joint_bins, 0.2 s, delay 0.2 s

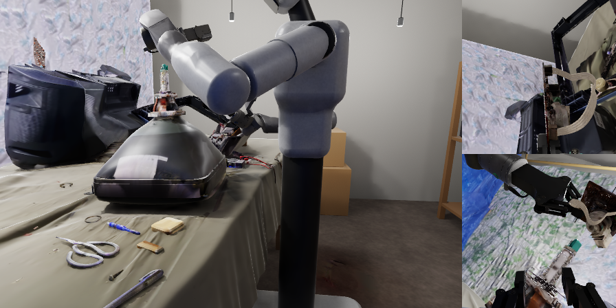R joints -30 20 -7 -119 -26 -45 -4, 322 -82 341, 59 61 53, 23 -75 62, 35. L joints -60 47 48 -107 -17 -17 -39, 420 -41 469, 15 -99 -7, -34 2 -94, 2. Camera 102 1006 359, 12 -97 -21, -99 -12 0

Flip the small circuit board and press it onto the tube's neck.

128 128 128 128 128 128 128 126 136 122 114 131 151 120 126 0
